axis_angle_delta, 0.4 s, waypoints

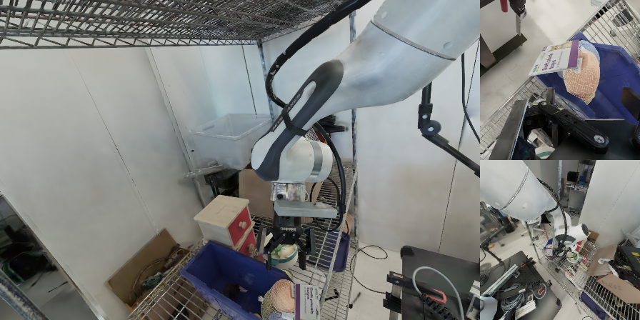R 573 51 155, -11 54 -83, 64 68 36, 88. Camera 358 331 612, 65 -66 -36, -75 -61 -23

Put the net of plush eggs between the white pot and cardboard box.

position: -0.6 3.0 -4.7
